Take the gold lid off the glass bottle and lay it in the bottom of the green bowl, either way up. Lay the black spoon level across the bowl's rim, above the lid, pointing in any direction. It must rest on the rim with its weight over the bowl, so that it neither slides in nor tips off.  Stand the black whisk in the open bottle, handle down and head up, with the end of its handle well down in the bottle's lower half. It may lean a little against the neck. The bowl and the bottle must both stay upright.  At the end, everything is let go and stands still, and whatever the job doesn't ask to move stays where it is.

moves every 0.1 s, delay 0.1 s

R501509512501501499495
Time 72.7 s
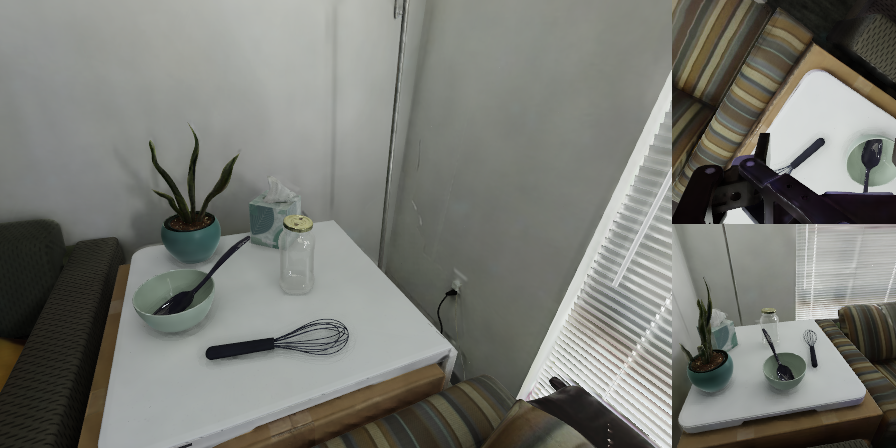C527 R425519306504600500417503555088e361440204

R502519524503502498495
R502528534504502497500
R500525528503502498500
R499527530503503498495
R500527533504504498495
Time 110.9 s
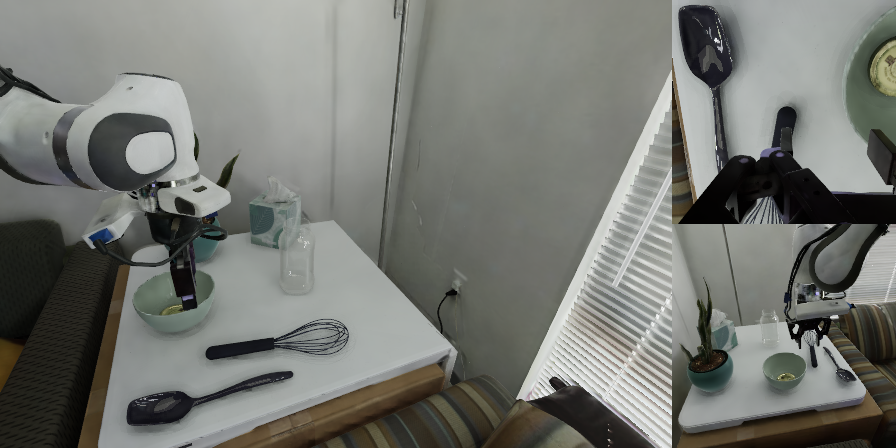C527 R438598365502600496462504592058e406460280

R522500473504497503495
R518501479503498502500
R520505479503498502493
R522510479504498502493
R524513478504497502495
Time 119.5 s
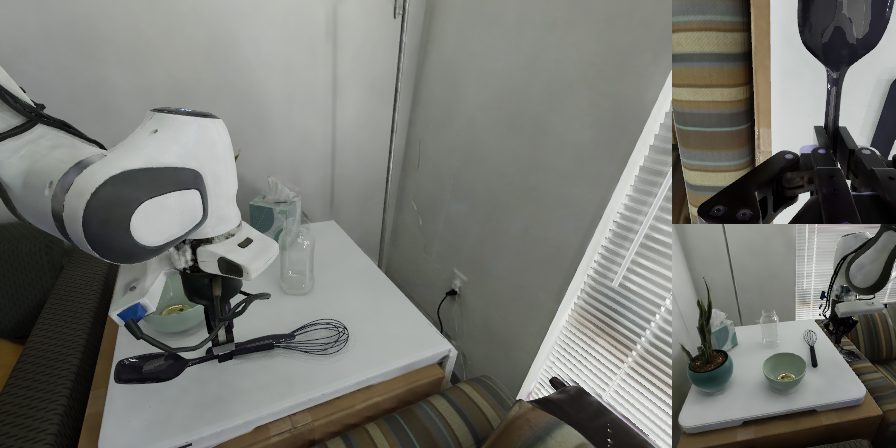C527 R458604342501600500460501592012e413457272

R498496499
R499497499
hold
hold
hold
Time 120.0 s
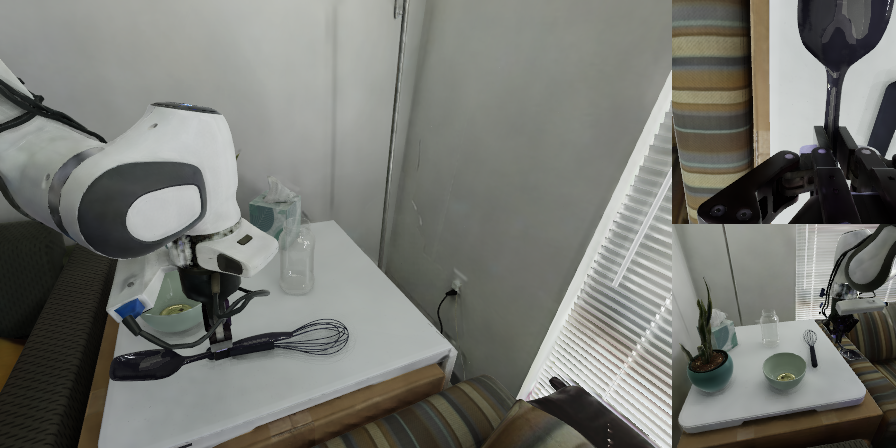C527 R458603342500600499460500592012e413456272

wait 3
R493500513500501500490
R485499526500503500490
R479498537499504500490
R476498545498506500490
R475499550498507500490
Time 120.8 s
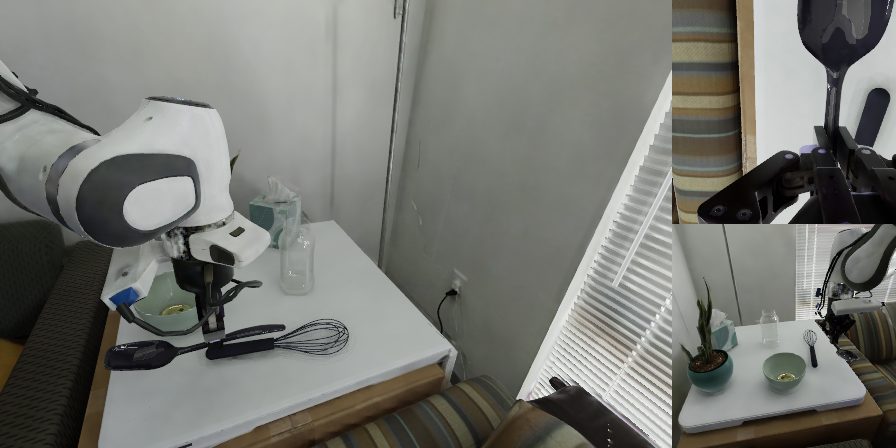C527 R453601347499600499460500592013e411457273

R477502550498508500490
R479504550498508500490
R481506549498508500490
R482506549498508499490
R481507549498508499490
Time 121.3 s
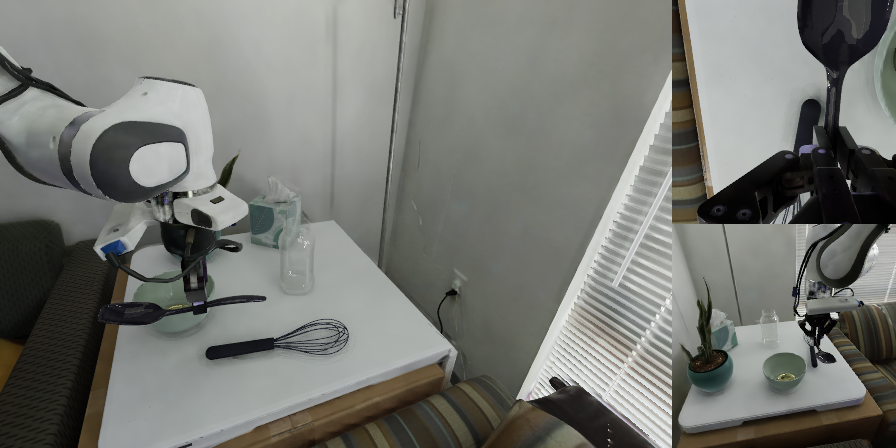C527 R442599362498600498464502593013e407459279

R480507550498508499490
R481507549498508499490
R483512547498508499490
R486517542498508499490
R490520537498507499490
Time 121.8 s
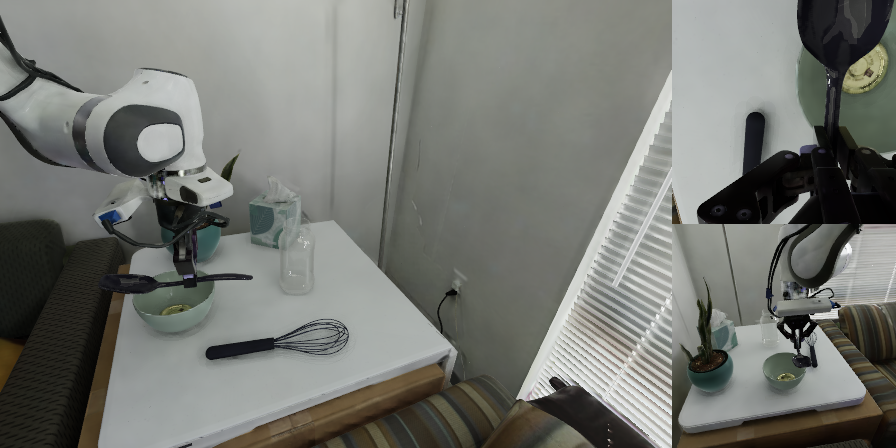C527 R433598377497600496470503595013e404465286

R494521531498506499490
R499523523499506498490
R502523516499505498490
R504522511499504498490
R505521509499504498490
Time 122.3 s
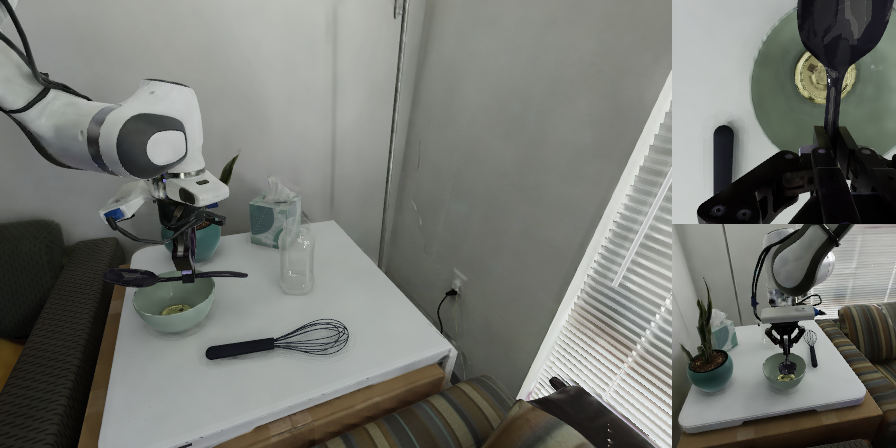C527 R429602384496600495472503596013e404471292

R506517508499504497490
R505517508500504497490
R505517507500504497490
R505516507500503497490
R505515508500503497490
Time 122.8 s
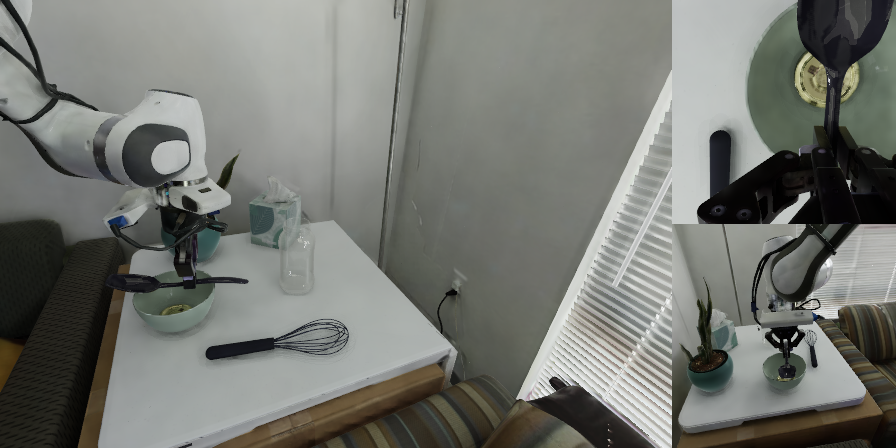C527 R429605384495600494473504596013e404473293

R505514509500503497490
R506513509501503497490
R505512508501503497490
R505511508501503497520
R505510508501503497520
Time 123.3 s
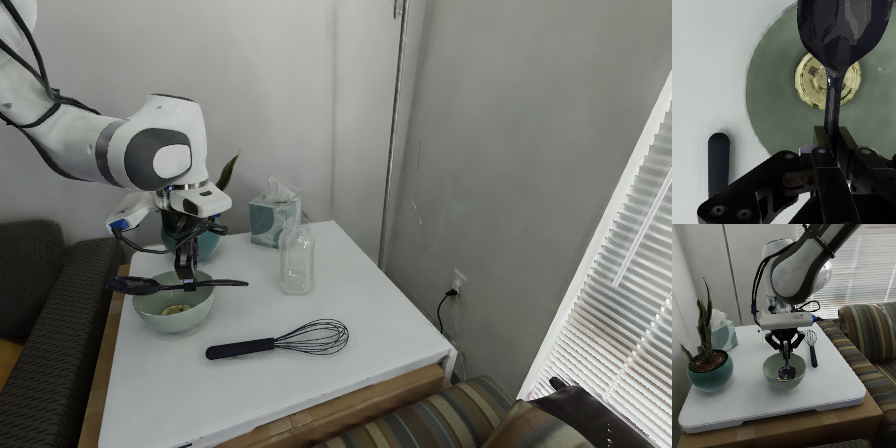C527 R429607384495600494473505596013e404475294

R505510508501503497520
R505510508501503497510
R504510507501503497500
R503508505500502498500
R502505503
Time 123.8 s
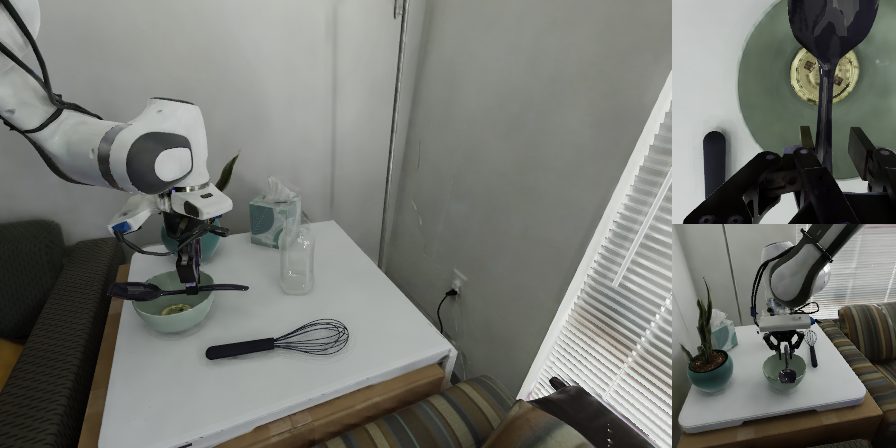C527 R430609386497600495475504597032e404476295

R502501502
R502499501
R501498499
R500498498
R500499497
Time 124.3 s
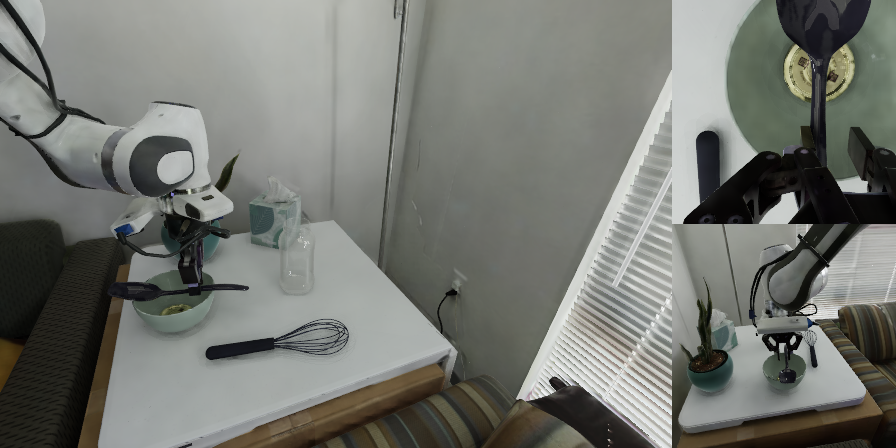C527 R430610387498600495476504597032e404477296

R500499497
R500499497
R500499497
R500499497
R500499497
R500499497
R500499497
R500499497
R500498498
R500498498
R500498499
R500498499
R499498499
R499498499
hold
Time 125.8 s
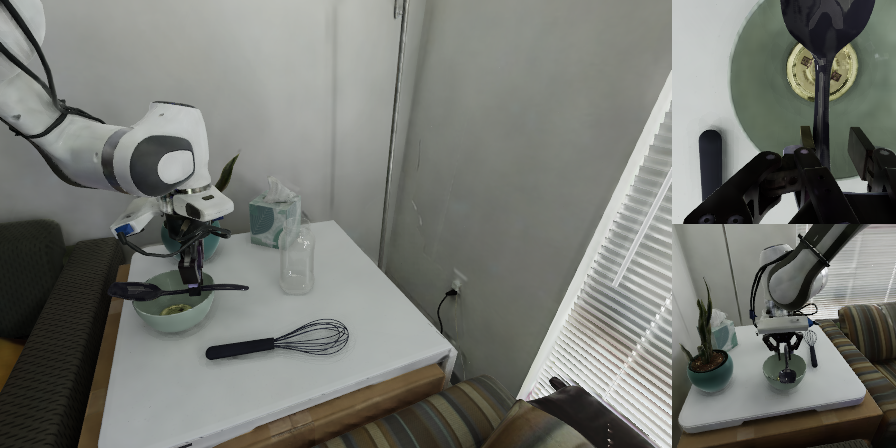C527 R430610387498600494476505597032e404477296

hold
hold
hold
hold
hold
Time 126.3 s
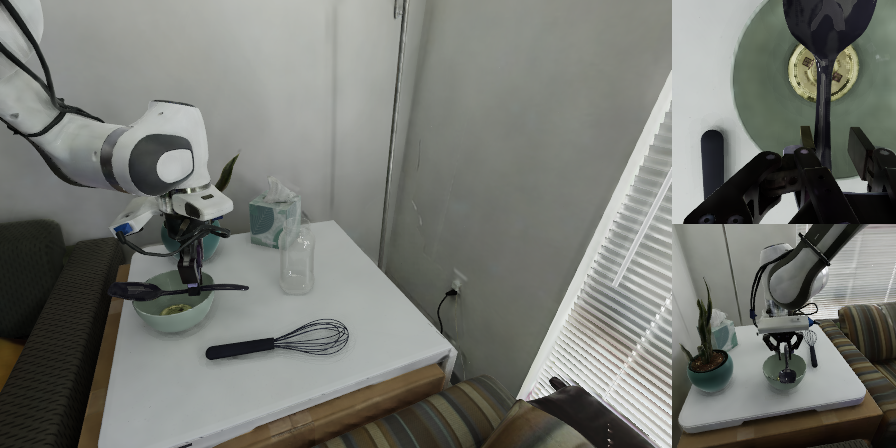C527 R430609386498600494476505597032e404476295

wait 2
R500491501
R500482501
R510469498
R520459494500500501500
R532470490500500502512
R541484488500500503512
R541500488501499504509
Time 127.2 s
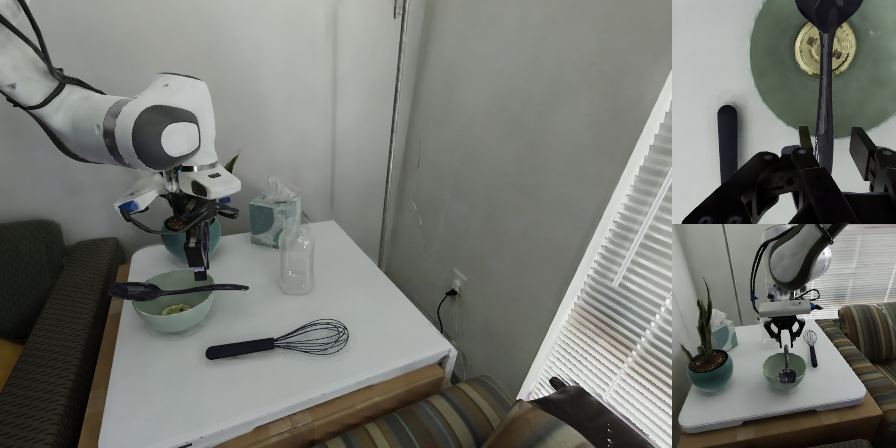C527 R437598385498600494477505597040e405472292

R541510490501499505508
R540513493501499506508
R537514497501499507508
R539514501502500507510
R540514503502500507508
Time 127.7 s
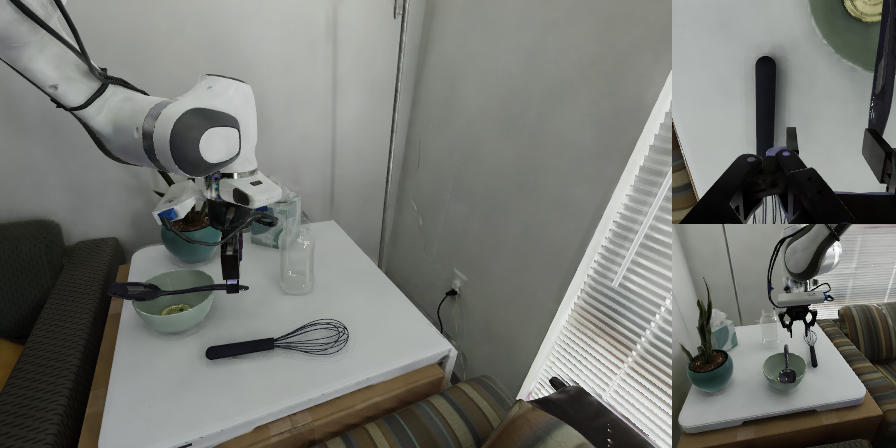C527 R454599377496600493478505597053e412473288

R540514505502499506506
R541515505502499506508
R542516505502499506508
R541516505503499506506
R543516505503500506508
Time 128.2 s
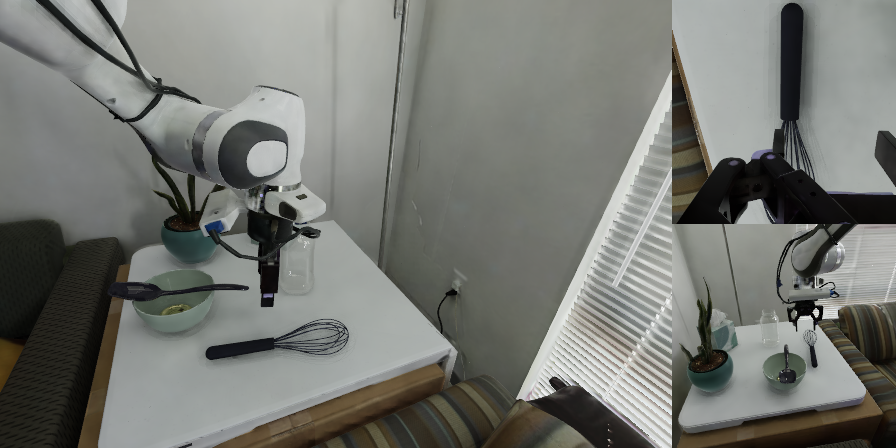C527 R470601373492599493479505598069e420479287

R543516505503500506508
R541515506503499506506
R530514509503499505500
R525514510503499505508
R520513511503498504508
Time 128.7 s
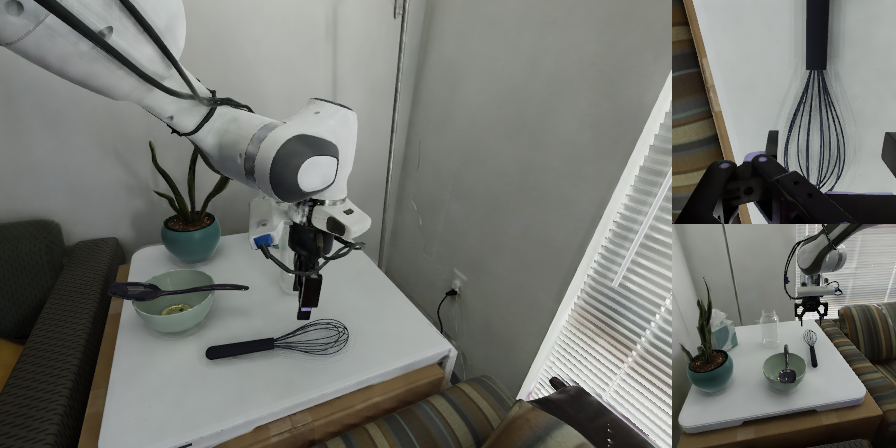C527 R485603370488599494480504598078e427487287

R518512511503498504506
R516511510503498504500
R514511510503499504500
R512511510503499503500
R510511510503498503500
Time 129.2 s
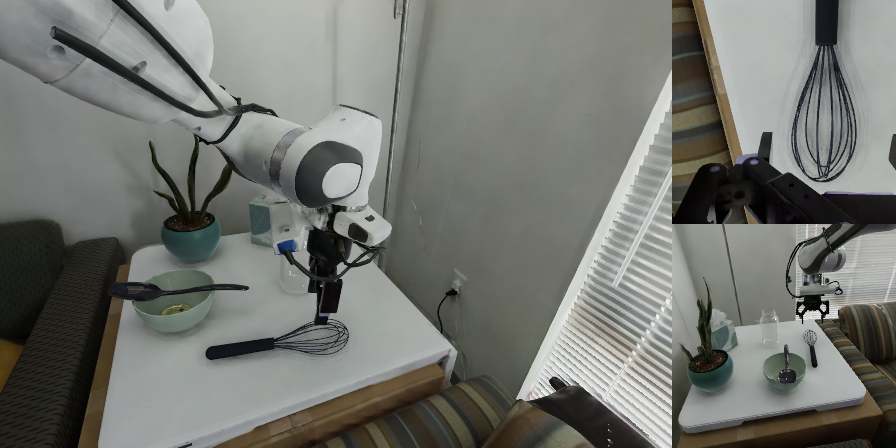C527 R492605369486599494480503598085e430494287

R509510510503498503500
R508510509502498503500
R507510509503498503500
R505509510503498503500
R502509510503498502500
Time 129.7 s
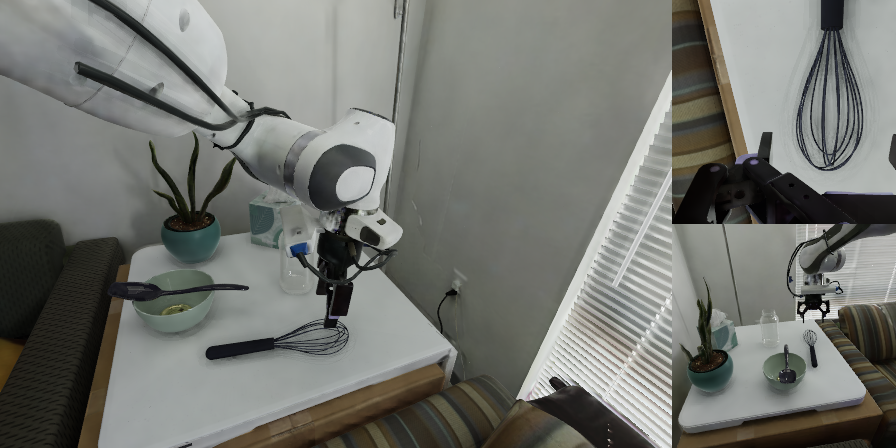C527 R495605368485599494480503598085e432498287

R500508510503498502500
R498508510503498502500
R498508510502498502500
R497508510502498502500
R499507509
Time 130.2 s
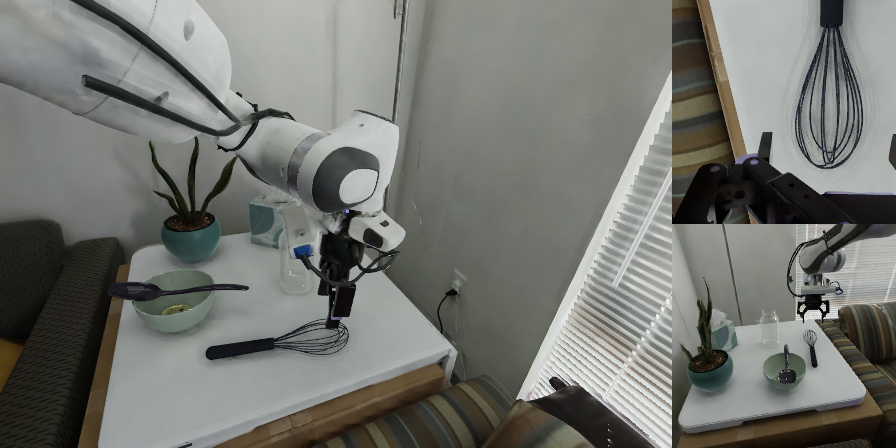C527 R496606369483598495480502598085e432500287

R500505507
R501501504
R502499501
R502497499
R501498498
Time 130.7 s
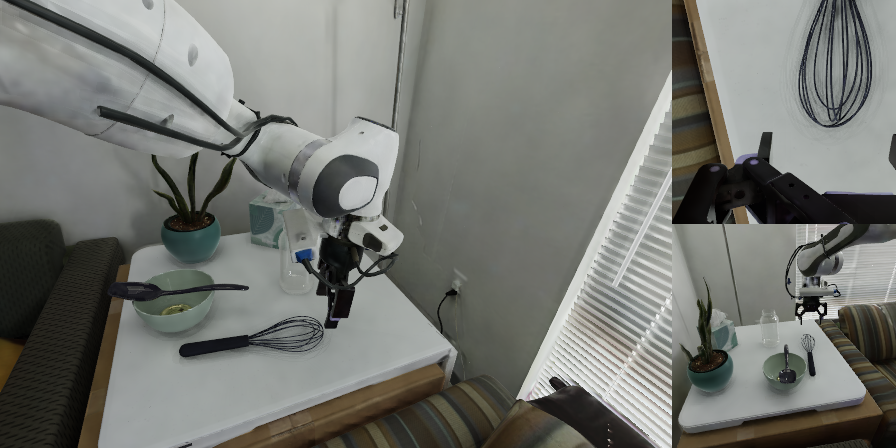C527 R495608371483598496479500598085e432504288

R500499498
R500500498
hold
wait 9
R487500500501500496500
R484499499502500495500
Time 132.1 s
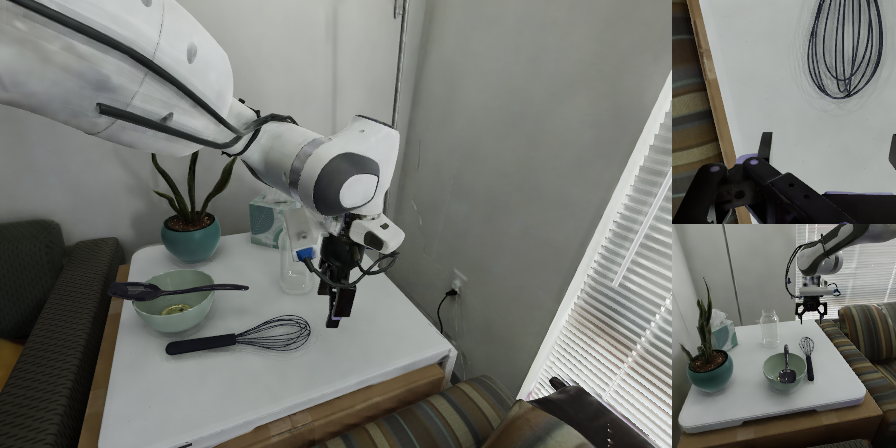C527 R496608371483598496479501598085e432503288

R471498499503501489500
R474495497501501490500
R468492493501502488500
R467490491501502487500
R468491490501502486500
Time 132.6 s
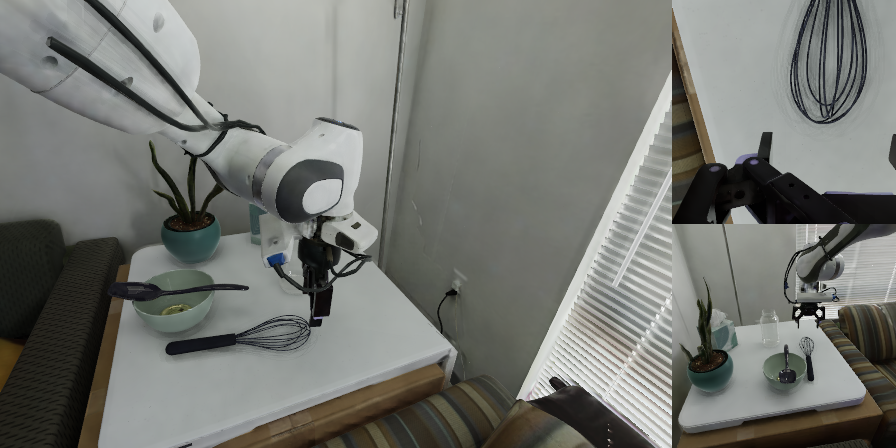C527 R488610374492600500478498598085e427492289

R475491489500501489500
R478492490500501490500
R482492492501501490500
R485493494501501490500
R485493496501501491500
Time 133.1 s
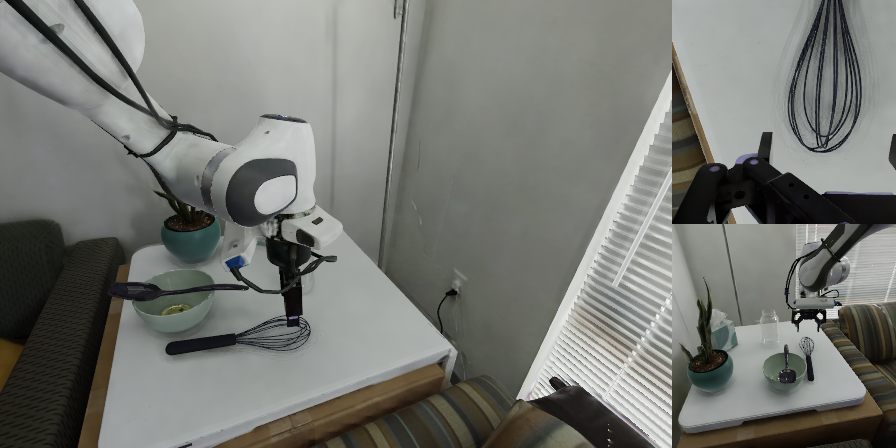C527 R479609372502600501479500598085e420481289

R486493498501500492500
R488493499502500493500
R489493500502500493500
R489493500502500493500
R491493500502500494500
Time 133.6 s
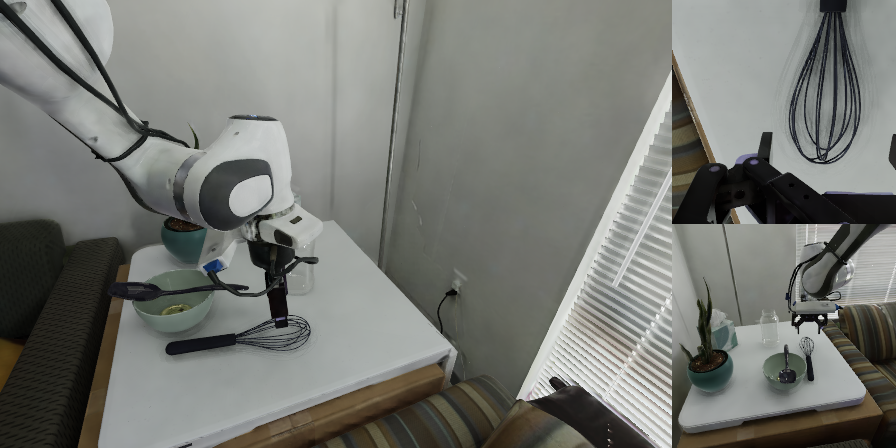C527 R475609371509600501479500598085e415477290

R493494501501500495500
R495494502501500496500
R498494503501500497500
R499494503501500497500
R499494504501500497500
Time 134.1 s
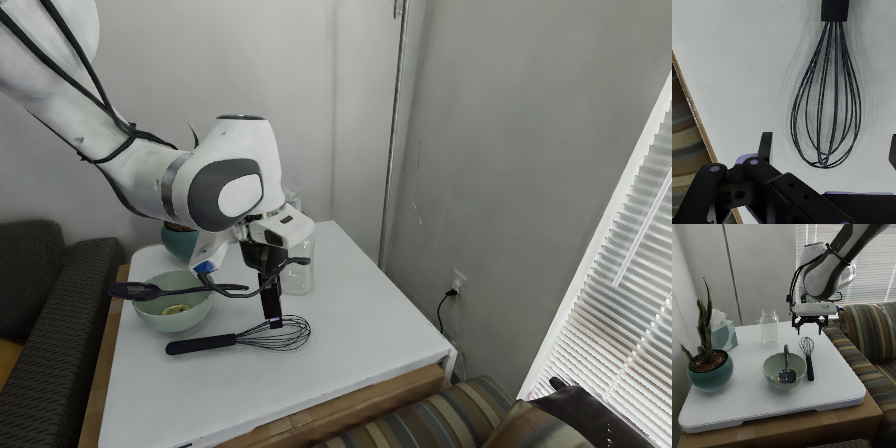C527 R474609370511599501480501598085e413475290

R498495503
R497497503
R497499502
hold
hold
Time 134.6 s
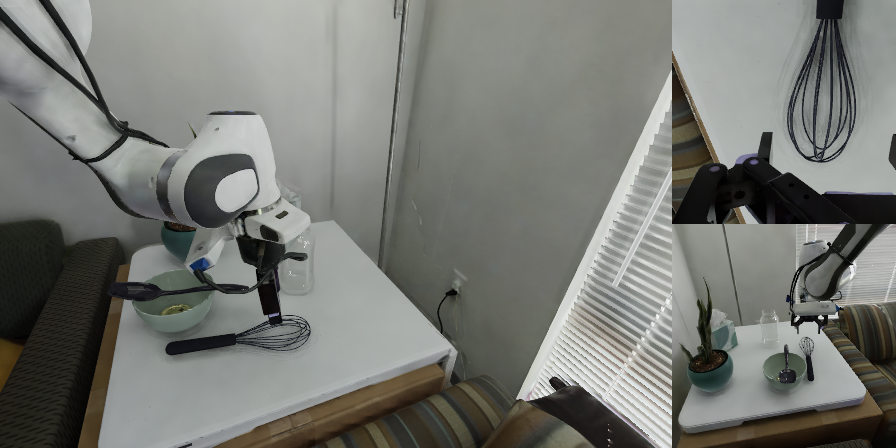C527 R473607371513599502480501598085e413475290

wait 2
R502515501
R504530501
R505533502
R507540503
R509543505
R511539508
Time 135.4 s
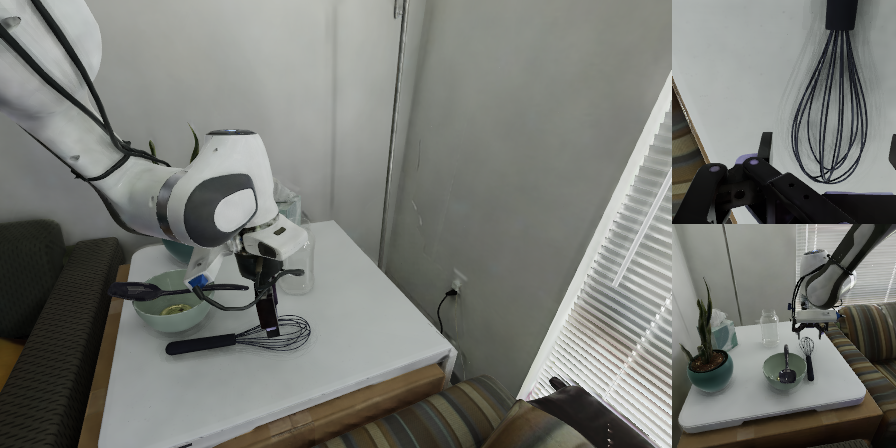C527 R472615370513599502480501598085e414478291

R512534509
R511526510
R511520509
R510514509
R509510508
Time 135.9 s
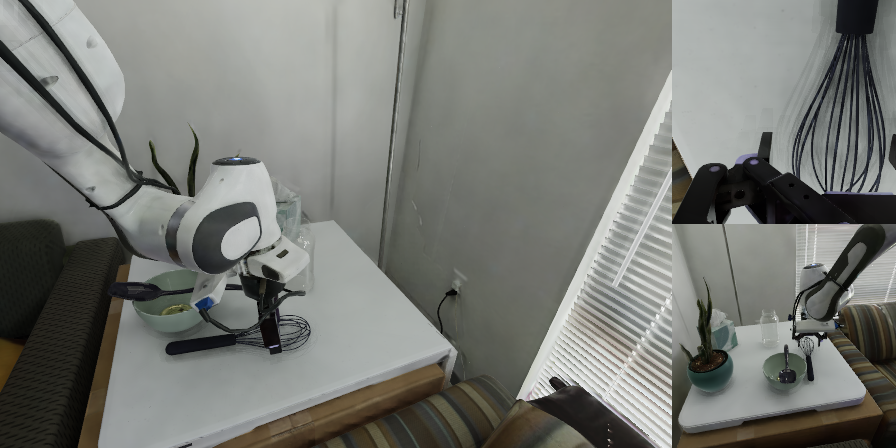C527 R473624370513599502479501598085e416485294

R508508507501500499485
R508507506501500500485
R507507505501500500488
R506507504
R504506503
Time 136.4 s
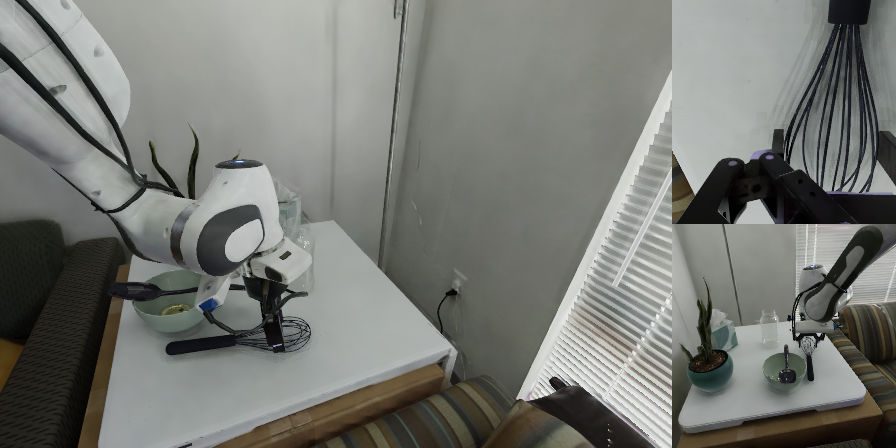C527 R475625371513599502480500598070e416486294

R502503503
R500501502
R499499501
R498498500
R498498500
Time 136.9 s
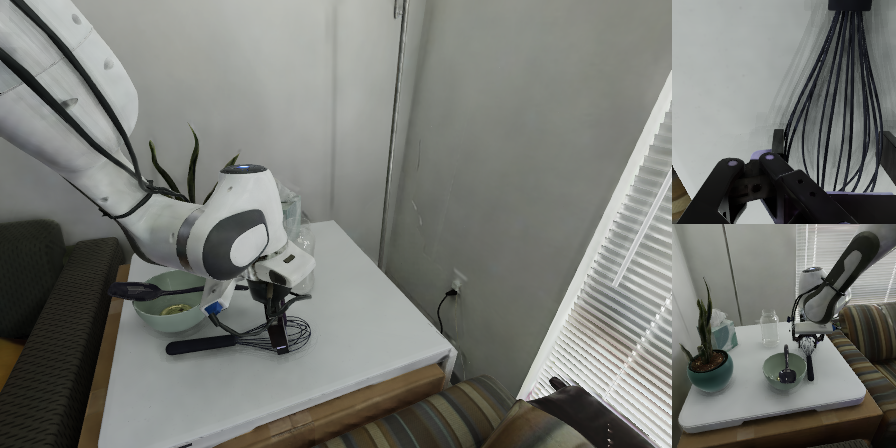C527 R476626372514599503480500598070e417489295

R497498499
R497498499500499500460
R498498499500499500460
R498498499500499500460
R498499499500499500460
R498499498500500500460
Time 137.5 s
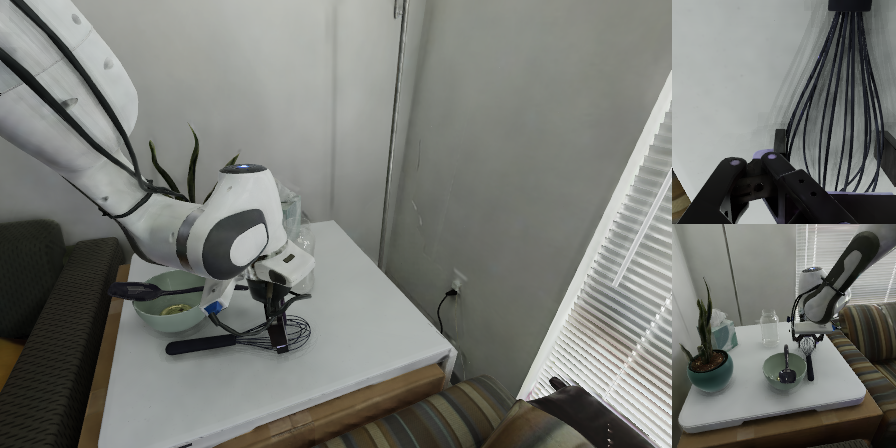C527 R476626372514599503480500598067e417488295

R498499498
R499499498
R499499498
R499499498
R499492497
R499486497
R501474493
R503464488
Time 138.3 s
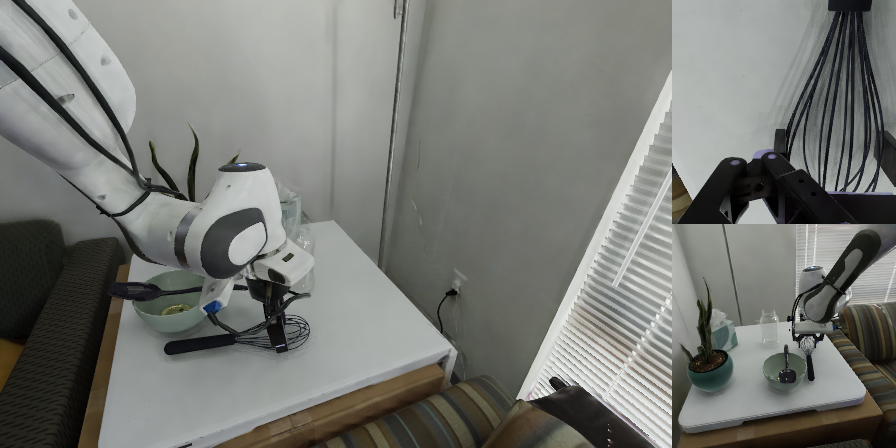C527 R475625372514599503479500598067e417487294

R504457483
R505454478
R503466480
R501479484
R499491489497500502490
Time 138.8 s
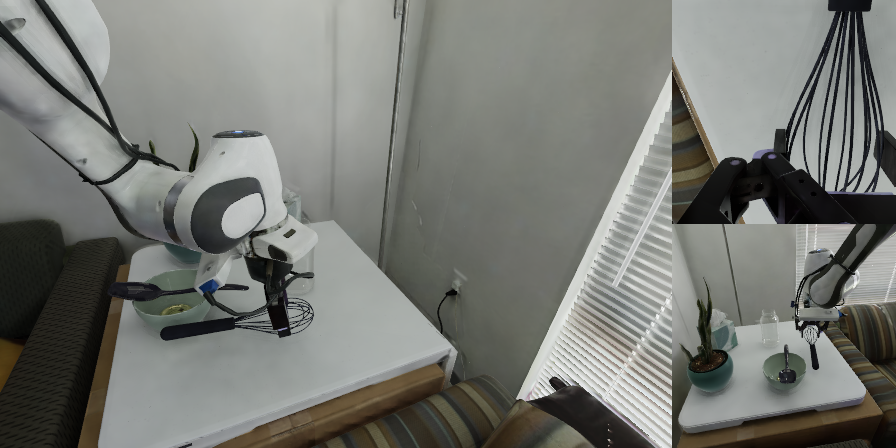C527 R477612369515599505479498598067e415477290

R498498493497500502490
R500500495
R500499497
R501498498
R502498500
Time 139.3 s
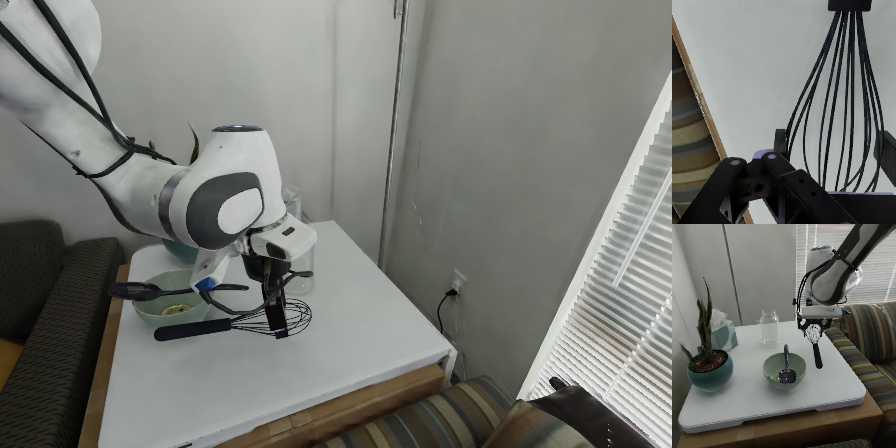C527 R476611366513599503479500598067e415475288

R503498501
R503498502
R503499502
R502500502
R501501501
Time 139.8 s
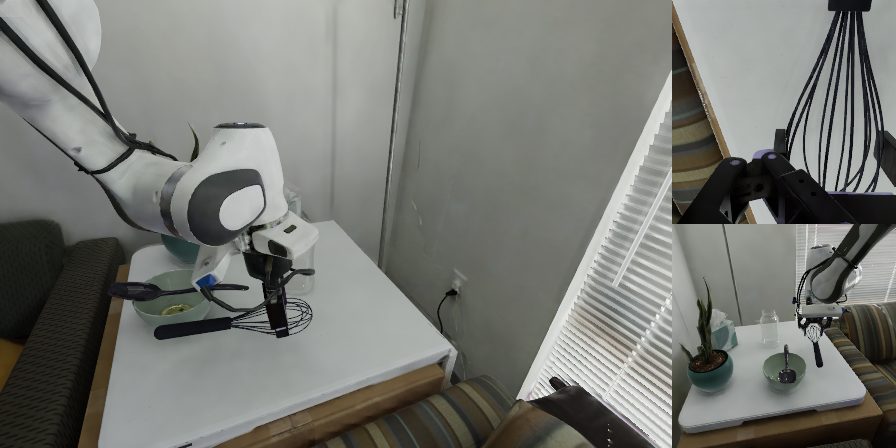C527 R477610366513599502479501598067e415475288

R500502501
R500502501
R500502501
R500502501
R500502501
R500502501
R500502501
R500502501
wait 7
R505479506502500495490
R510458512503500490490
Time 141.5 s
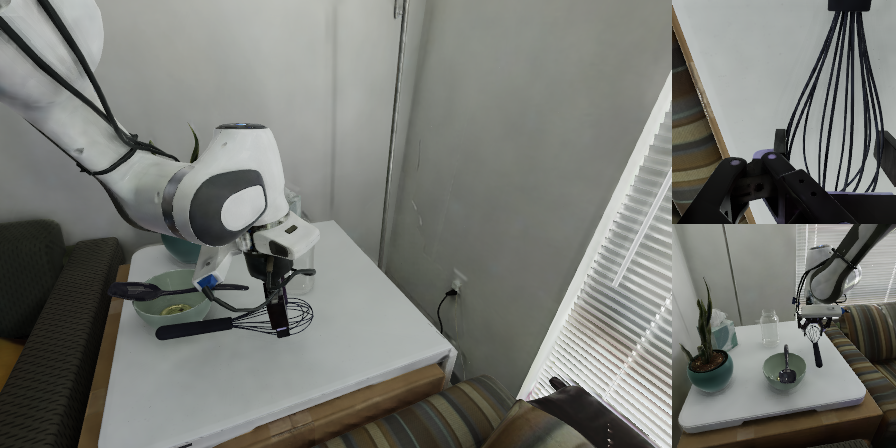C527 R477610367513599502479500598067e414475288

R513438516503500485490
R513425516503501482490
R511420515504502480490
R509421512504502480490
R508424509504502480490
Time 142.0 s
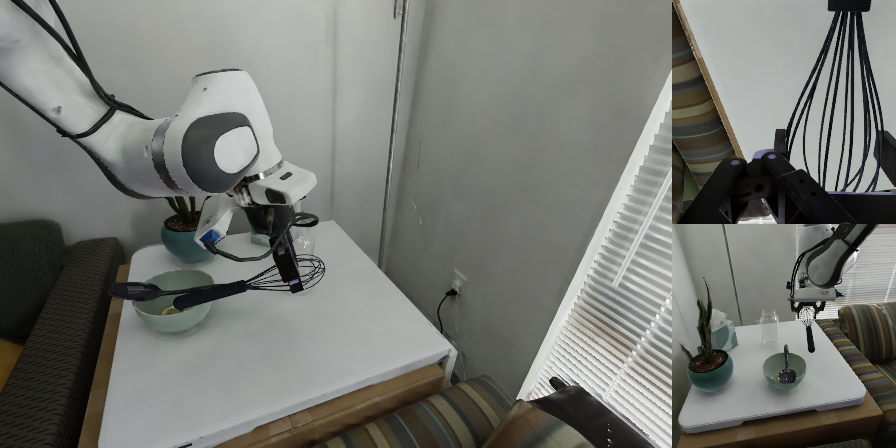C527 R483589376530595507477500597067e407468288

R508427509504502480490
R509429511505502479490
R509430514505502478490
R510433520506502477490
R511435526506502476490
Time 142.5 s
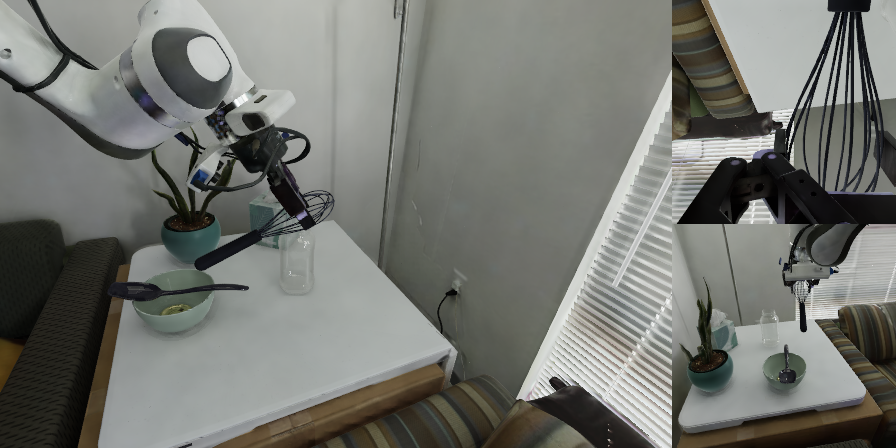C527 R487563383553584511478501597067e395461286

R512441533507501475490
R514447537507501474490
R516456541507501473490
R517463545506501472490
R516468547506501472490
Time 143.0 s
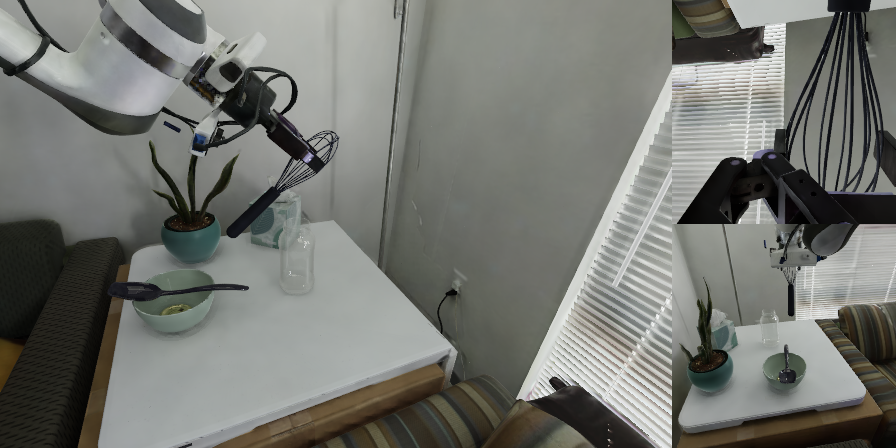C527 R491542395575564517478500598067e386463290

R514470549506501471490
R512473547507500472490
R509476543506500475490
R508479537505499478490
R506483528504499483490
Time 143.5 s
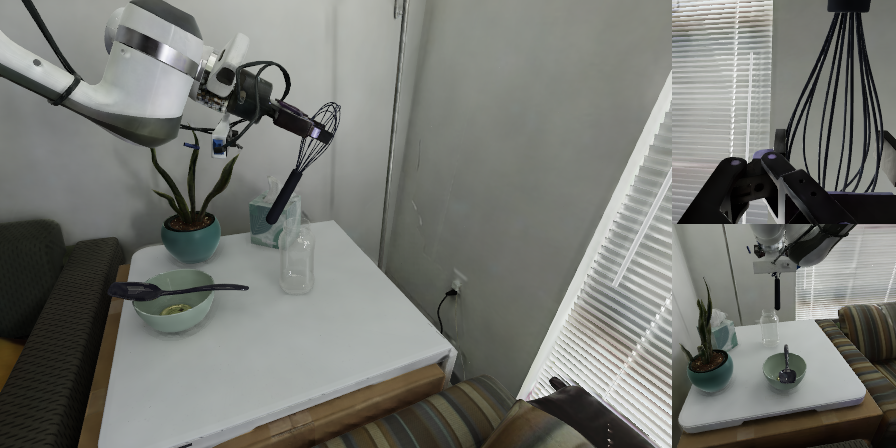C527 R494533410590539519479501598067e381475300

R506484523504499485490
R505485520504499487490
R504486518504499488490
R502487517503499489490
R502488515503499490490
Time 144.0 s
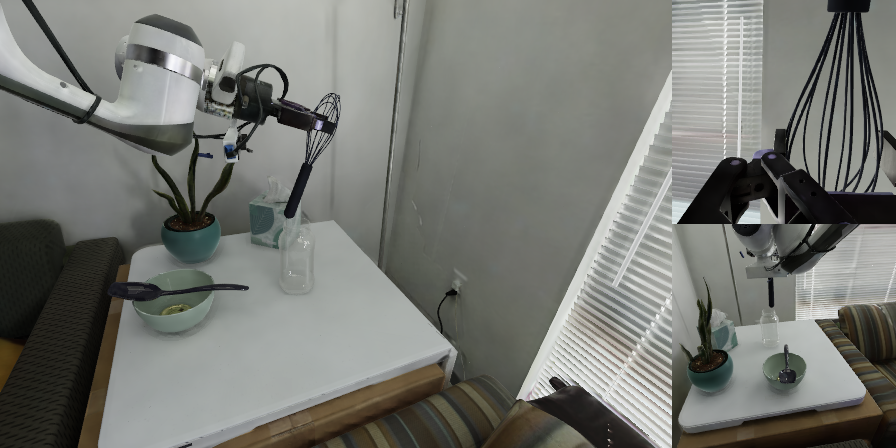C527 R495530417594527519480501598067e380484304

R501489515503499490490
R502489514503498490490
R502490513503498491490
R502491510503498493490
R502492507502499494490
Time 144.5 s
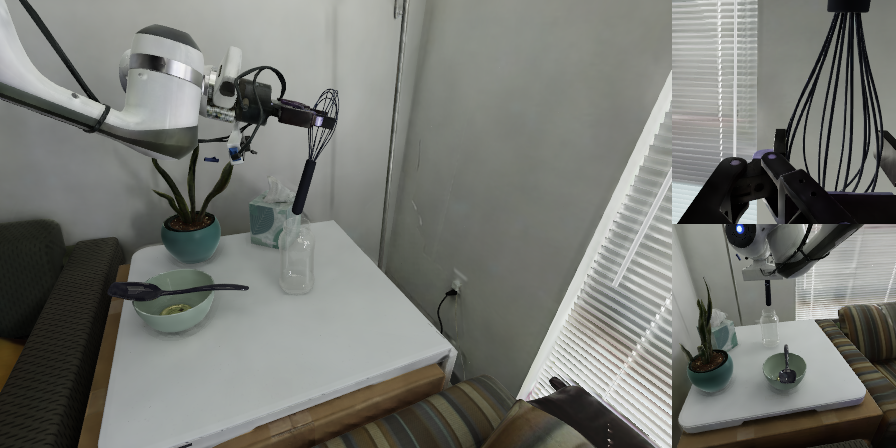C527 R495529420596519520479501598067e380489306

R502492505502499495490
R502493504502499496490
R502493504502498496490
R502493504502498497490
R502495503501499497490
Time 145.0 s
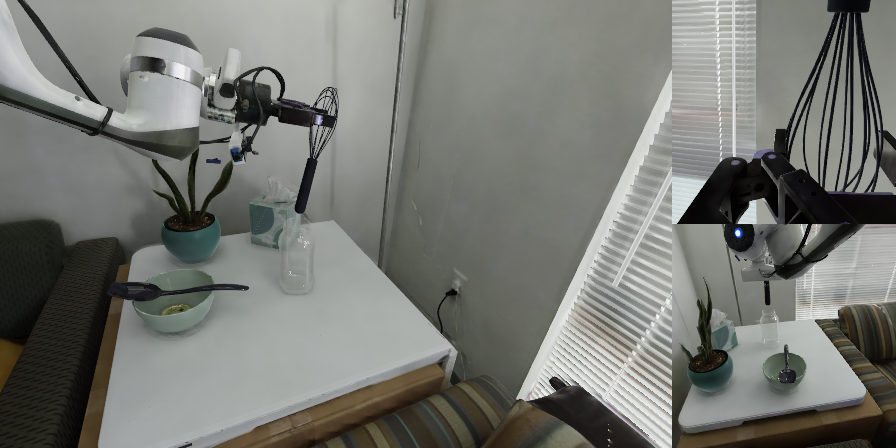C527 R495528421597516520479501598067e380491306

R501497503
R501499502
hold
hold
hold
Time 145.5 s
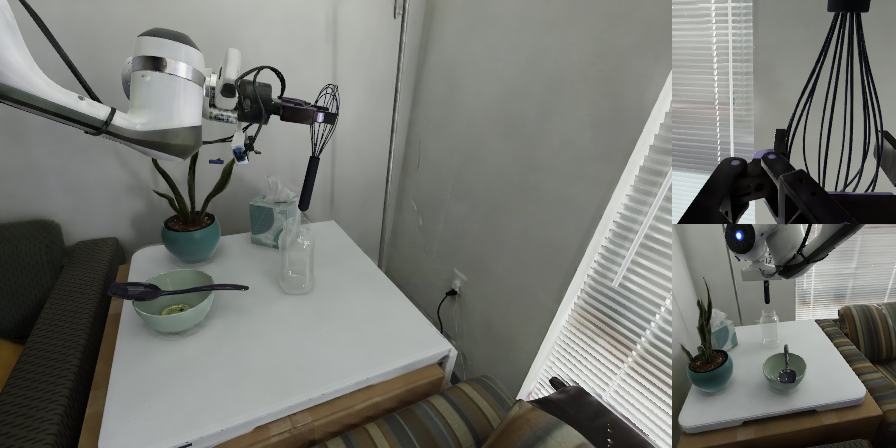C527 R496527422597514521479501598067e381491307

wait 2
R496515499
R492529498
R490535498500500501490
R485542496500500500490
R481544495500500498490
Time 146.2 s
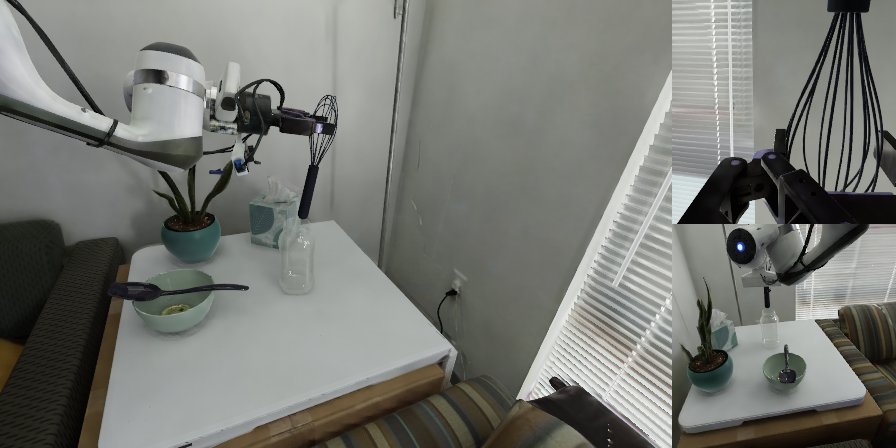C527 R495533422597514521478500598067e380494307

R480540493501500497490
R481541491501501495490
R482540490501501494490
R485537490501501494490
R487536490501501494490
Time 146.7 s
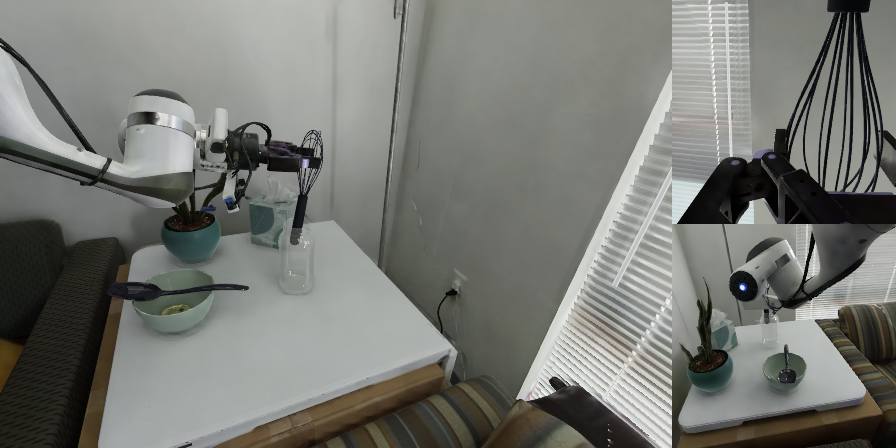C527 R489550422597510522477500597067e375502309

R489533491501501494490
R491528492501501495490
R494517494501501496490
R495512496501501496490
R497509498501501496490
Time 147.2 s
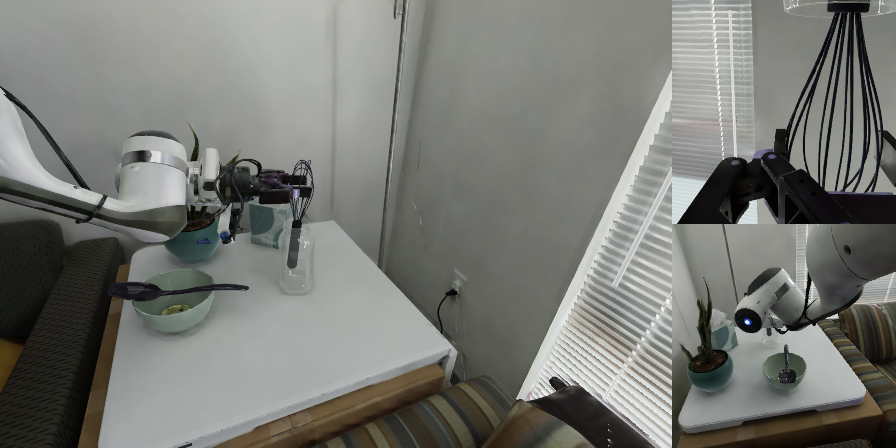C527 R485563419597505522478500598067e372511310

R497509499501501497490
R497509499
R498507499500500498490
R498506498
R499505498500501498490
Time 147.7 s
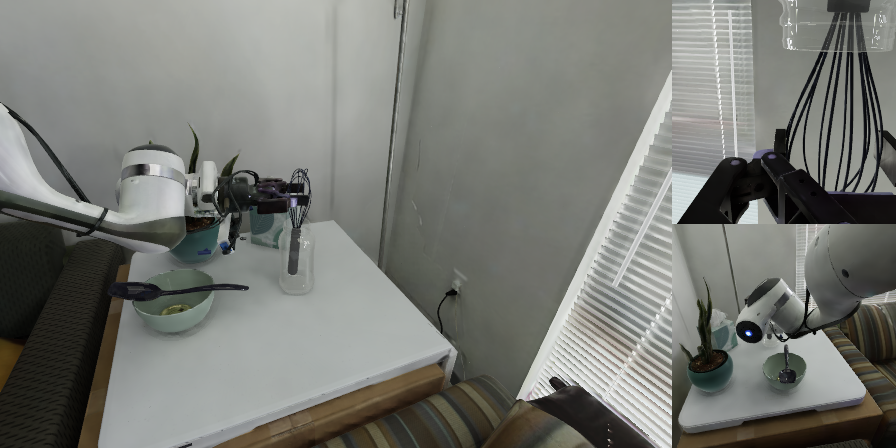C527 R484568419597502522478500598067e372515310

R499505498
R499505498
R499505498501501498490
R500503498501501499521
R500501498501501499521e503498500
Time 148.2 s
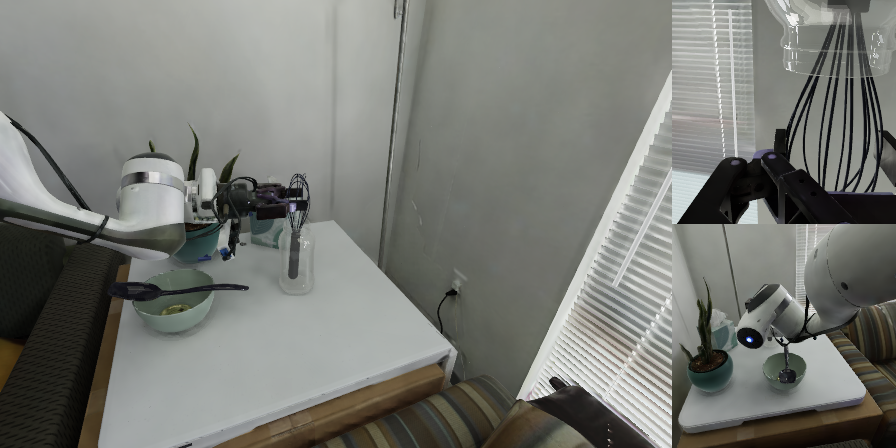C527 R483570419598500522478501598067e372517310

R501499499500501500521e503496500
R501499499500501500514
R501501498
R501502497
R500502497
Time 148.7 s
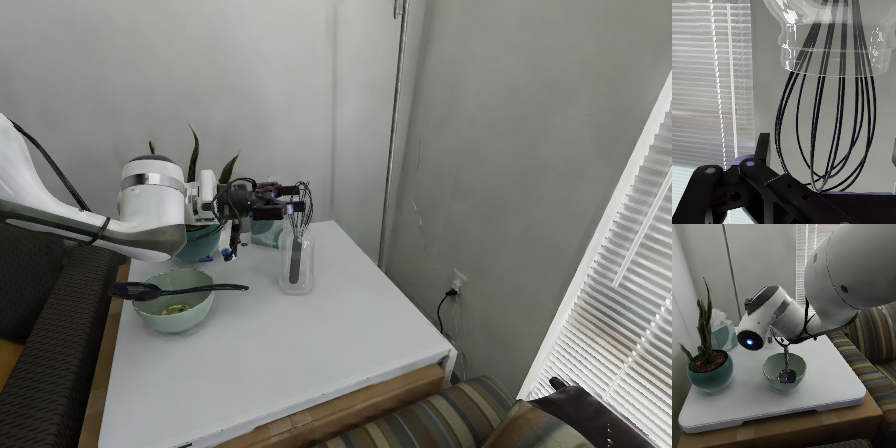C527 R484570420597498522478501597088e372518310

R500501498
hold
hold
hold
hold
